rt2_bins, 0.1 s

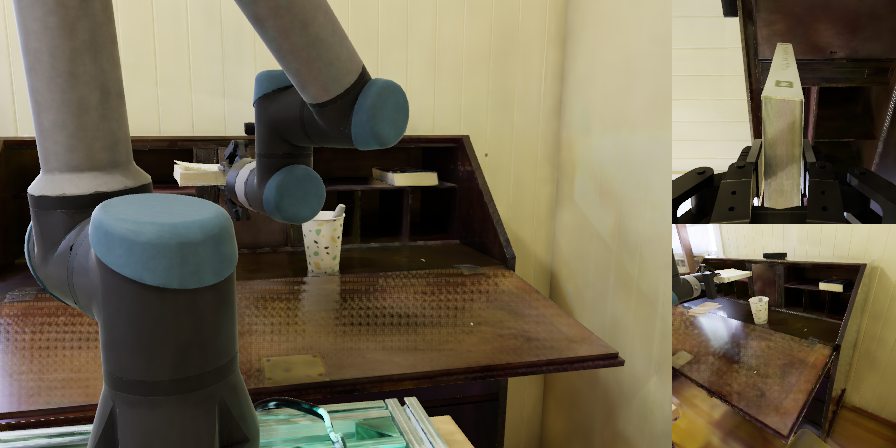R 484 -44 189, 95 32 0, 0 0 -100, 23. Camera -480 -62 280, 97 -17 -18, -18 -98 0

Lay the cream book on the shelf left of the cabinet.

0 127 147 127 128 127 131 255
